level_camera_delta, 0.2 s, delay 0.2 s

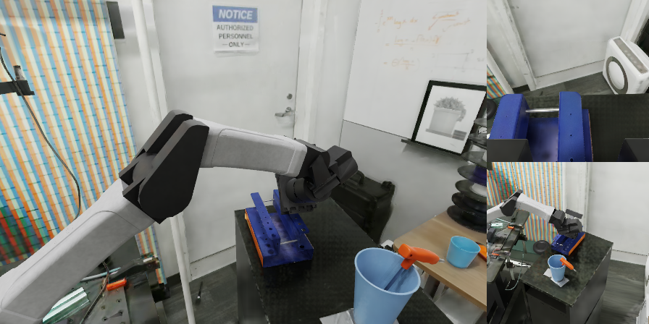R 104 390 541, -18 57 80, 98 3 20, 21. Camera 458, -1 42 91, 100 2 0

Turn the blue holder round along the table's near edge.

R500506503501497498523
